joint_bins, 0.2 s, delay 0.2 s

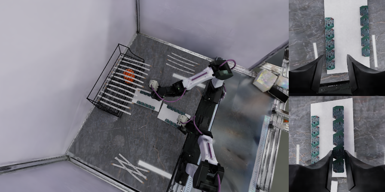R joints 39 106 62 0 23 28, 387 -57 67, 75 11 -65, 6 -99 -10, 23. L joints -82 83 39 -28 -45 -70, 134 56 61, 73 -12 -68, -10 -99 7, 49. Camera 305 291 1142, 12 -28 -95, -91 -42 1

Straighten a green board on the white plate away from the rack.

128 127 127 129 128 128 0 128 128 128 128 128 129 152
